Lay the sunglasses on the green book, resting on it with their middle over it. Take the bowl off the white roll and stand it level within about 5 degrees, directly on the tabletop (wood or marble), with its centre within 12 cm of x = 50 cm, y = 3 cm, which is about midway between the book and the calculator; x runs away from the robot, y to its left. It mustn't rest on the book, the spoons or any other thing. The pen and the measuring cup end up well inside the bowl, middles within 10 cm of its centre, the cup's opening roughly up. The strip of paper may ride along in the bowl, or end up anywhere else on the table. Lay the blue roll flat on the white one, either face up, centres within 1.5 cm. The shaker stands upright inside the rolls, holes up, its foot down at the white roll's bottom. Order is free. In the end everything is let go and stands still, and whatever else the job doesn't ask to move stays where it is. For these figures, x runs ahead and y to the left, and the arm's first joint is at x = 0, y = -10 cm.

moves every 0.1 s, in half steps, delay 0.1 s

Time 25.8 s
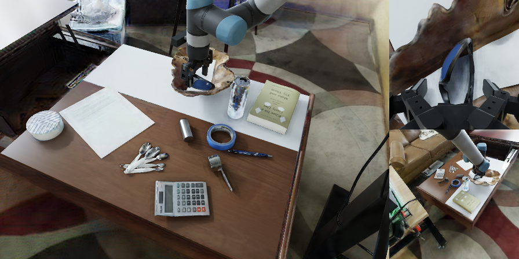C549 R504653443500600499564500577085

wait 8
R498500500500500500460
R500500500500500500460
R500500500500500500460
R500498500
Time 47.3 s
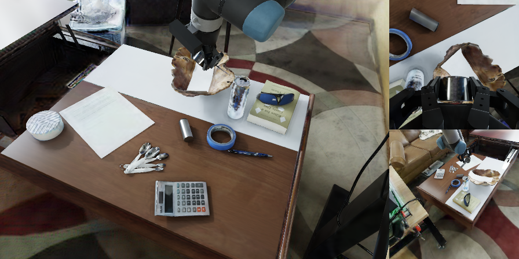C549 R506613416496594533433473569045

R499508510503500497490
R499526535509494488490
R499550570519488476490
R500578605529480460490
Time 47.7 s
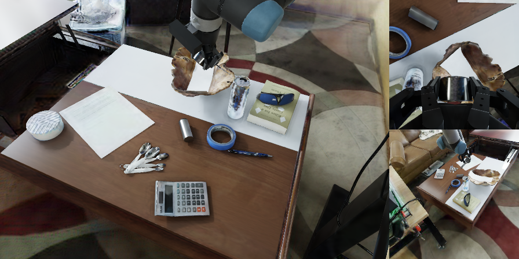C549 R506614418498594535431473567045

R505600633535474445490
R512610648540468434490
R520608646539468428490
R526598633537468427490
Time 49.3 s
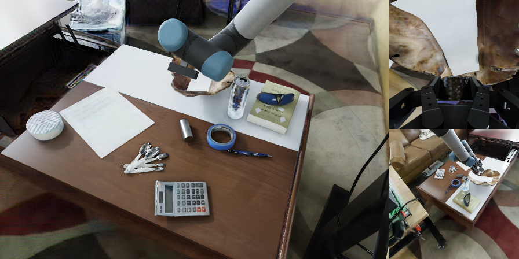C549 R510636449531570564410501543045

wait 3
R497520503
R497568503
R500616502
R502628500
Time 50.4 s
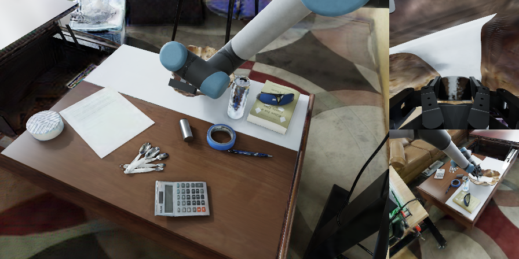C549 R510652449531570564410500543045

R502510500
R502504500
hold
hold
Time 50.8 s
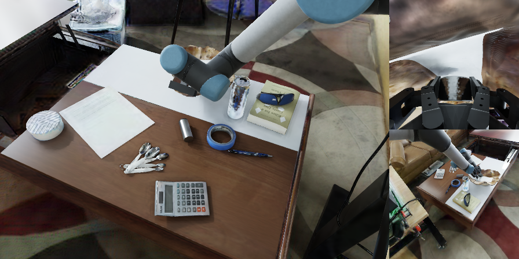C549 R510653449531571564410500543045

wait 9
R498498501
R498498501
hold
hold
hold
hold
hold
hold
hold
hold
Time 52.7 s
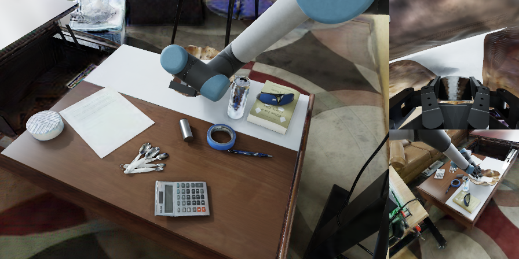C549 R510653449531571564410501543045

hold
hold
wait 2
R500500500500502500514
R500500500500502500514
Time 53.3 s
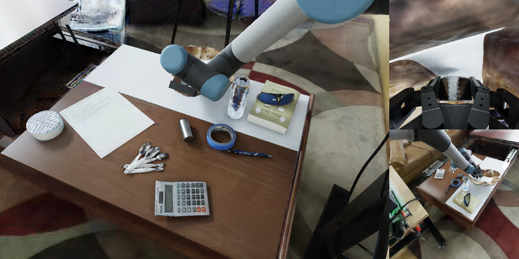C549 R510653449531571564410501543045

R500500500500502500514
R500500500500500500514
R498490493500500500513
R495478488
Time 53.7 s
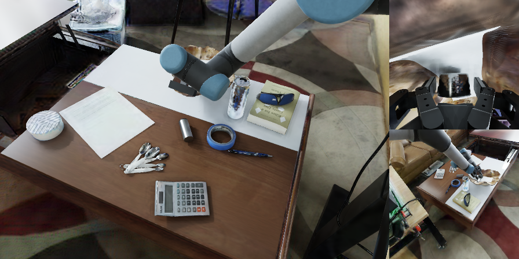C549 R510653449531571564410500544058

R492468483
R490462481
R489458479
R490462481
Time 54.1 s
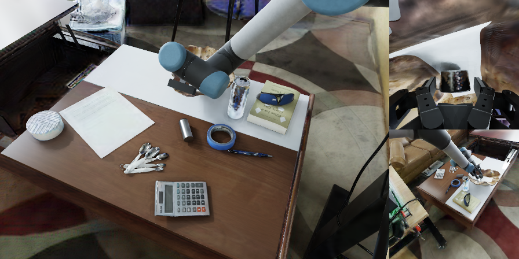C549 R509649447531571563410501544058

R491462479
R491462479
R489460479
R489458477
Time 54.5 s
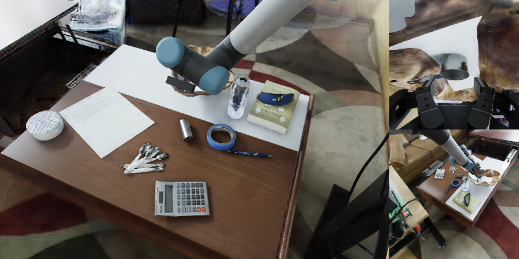C549 R508645445531571563410501544058

R489456477
R491462479
R494472484
R495482488
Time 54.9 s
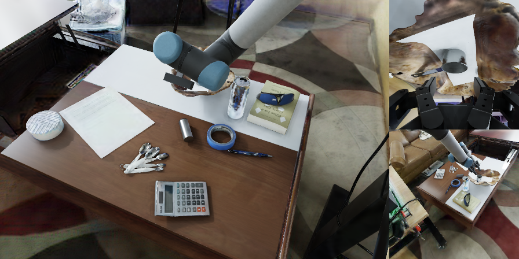C549 R507640443531571564410500544058

R498490493
R499494496
R499498496
hold
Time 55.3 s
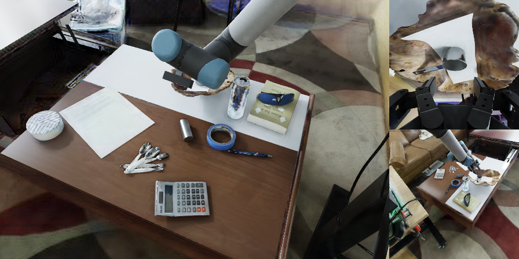C549 R507639442531571564410500544058

hold
hold
hold
hold
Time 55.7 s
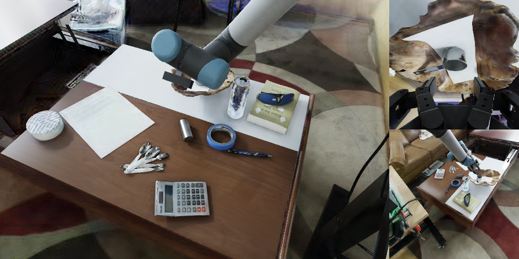C549 R507639442531571564410500544058

R500498498500502502500
R504490493498506508500
R510478484494514517500
R518464470491522527500
R528448456487532536500
R541434438485540544500
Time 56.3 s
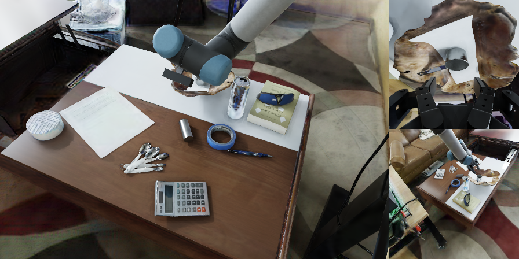C549 R508636439530574560413495549058

R553418421481550549500
R569406402478556552500
R581394385476564554500
R592388369474566553500
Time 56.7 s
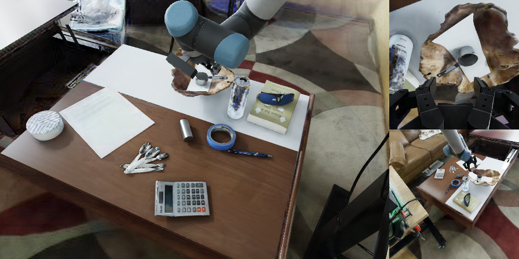C549 R514626429525584548427483566058

R600384359474568551500
R603386355473568547500
R601392357475564541500
R594404367476558535500
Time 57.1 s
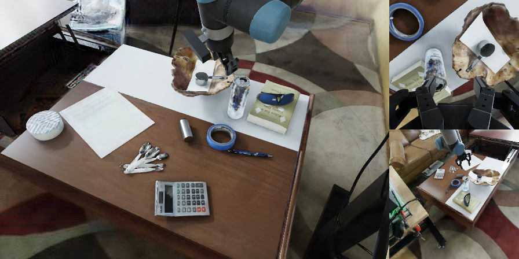C549 R526612412517593532452479585058

R581420387480548528500
R561442415485536519500
R541462446491524512500
R522478471494514507500
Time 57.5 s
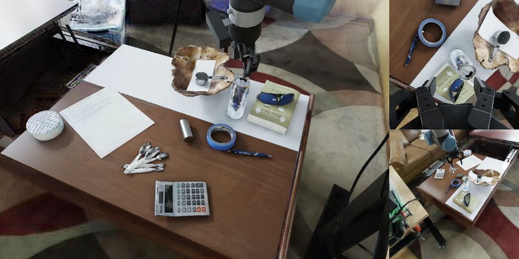C549 R535603398512597522471482594058

R512488486497508503500
R505496495
hold
hold
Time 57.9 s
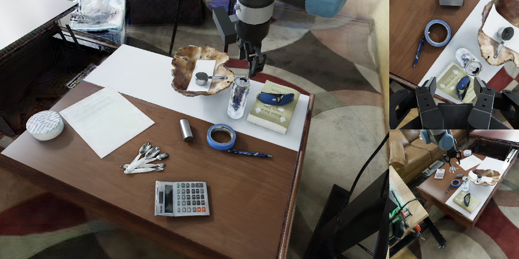C549 R536602396512597521475483595058

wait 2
R500516498500504502500
R502560486494510507500
R507624467489522512500
R517692442483534516500
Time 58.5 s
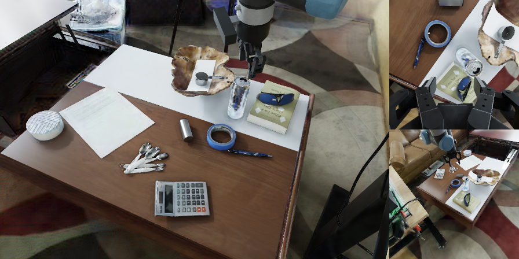C549 R536605396511598519478484596058

R532746415479546519500
R531704427481538516500
R544718410480542515500
R555714399480542515500
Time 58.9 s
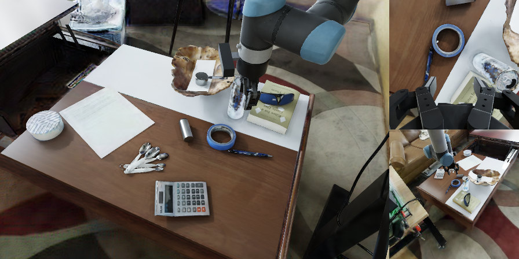C549 R539631388506599510495490599058

R562706394480542513500
R557672407483534510500
R542620432488524507500
R528574456493514504500
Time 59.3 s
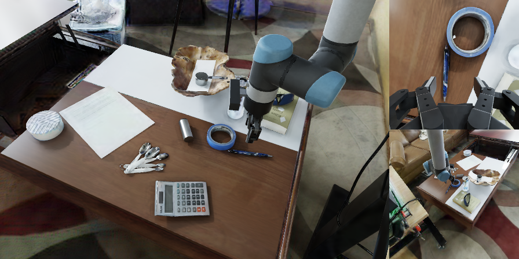C549 R546653376501600502512498599058

R517540475496508501500
R510522486
R506512493
R503508495
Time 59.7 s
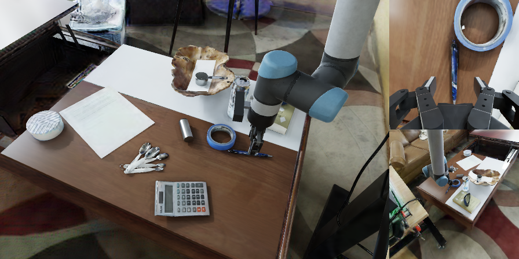C549 R547657374500600500515500599058

R503506497
R503504497
hold
hold
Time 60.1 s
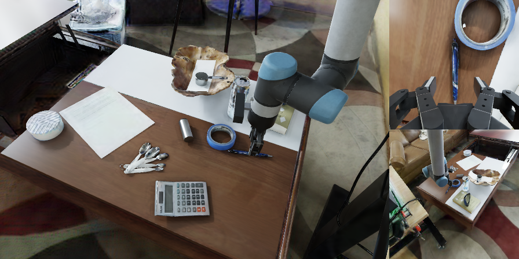C549 R548658373500600500516500599058

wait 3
R500516502
R501552502
R503570503
R503562503
R503544503
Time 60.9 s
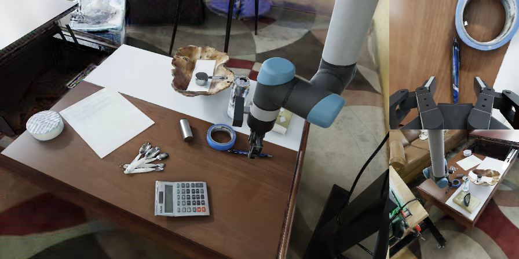C549 R548664373501600500515500599058

R503526505
R501512504
R501506504
R501502504
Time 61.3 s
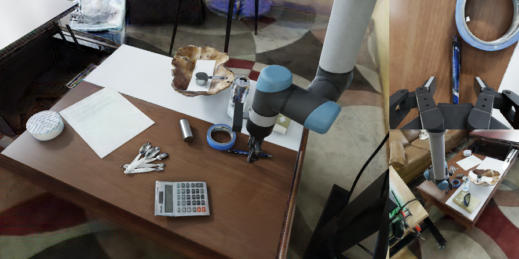C549 R548667373501600500515500599058

hold
hold
hold
hold
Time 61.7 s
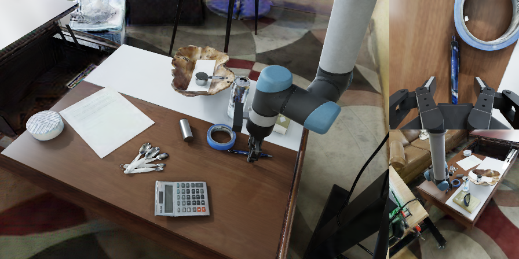C549 R548667374500600500515500599058

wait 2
R500500498500498500460
R500500498500498500460
R500500498500498500460
R500500498
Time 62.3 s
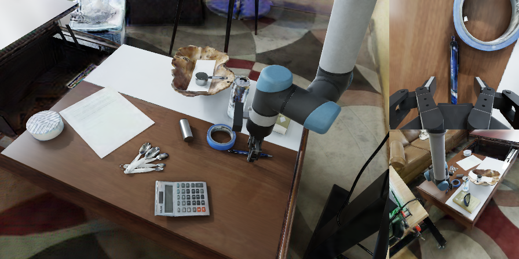C549 R548667374500600500515500599046

R500500498500500500460
R500498498500500500468
R500498500500500500481
R498498500500500500482
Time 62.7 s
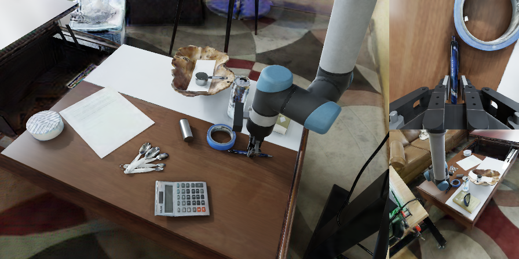C549 R549667374500600500515500599008

R498498500500500500492
R498498500500500500493
R498486500500500500493
R498474501500500500493
R498464501
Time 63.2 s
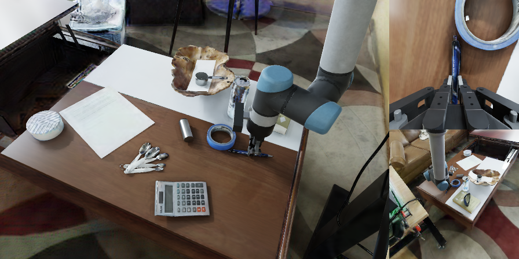C549 R549666373501600500514500599007

R498456501
R500462502
R500472502
R500482502
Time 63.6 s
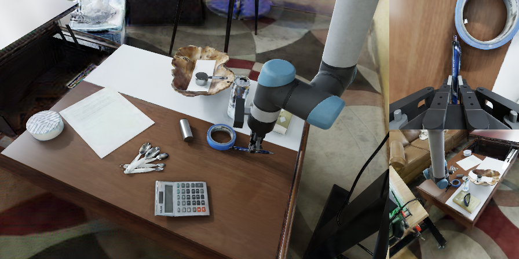C549 R548662373501600500514500599007

R500490502
R500496502
R498498501
hold
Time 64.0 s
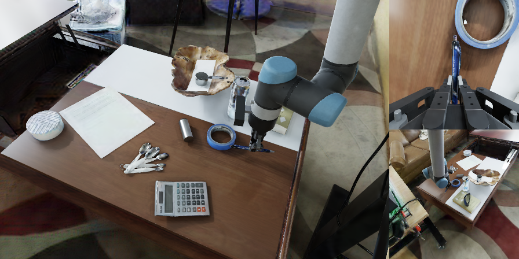C549 R548660373501600500514500599007

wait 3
R491490512500506502493
R467460539501520502493
R437414577502538507493
R406360616504558509493
R387310649503576511493
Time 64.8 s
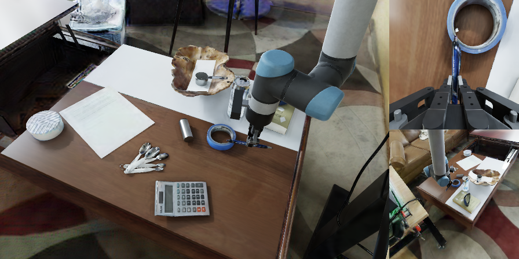C549 R544654379499600501524500597007

R408338623504564509493
R411316630501570511493
R420308626501570511493
R428308620501568511493
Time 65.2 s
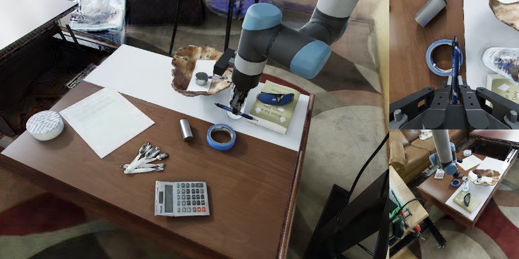C549 R532633395495600503551500586007

R444334599501558511493
R462382567500540506493
R479428540501524504493
R490462522500514502493
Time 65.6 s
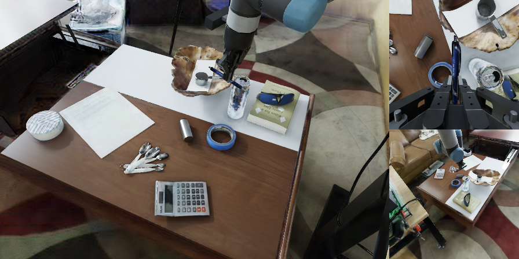C549 R525615406493600505569502573007

R495482511500506502493
R498492508
R499496504
hold
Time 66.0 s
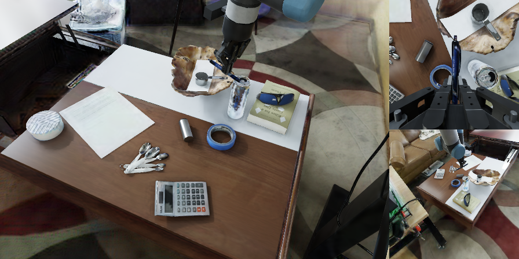C549 R525612407492600505571502571007

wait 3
R494504507500504500493
R480516530501514502493
R461534564501530504493
R441554601500548508493
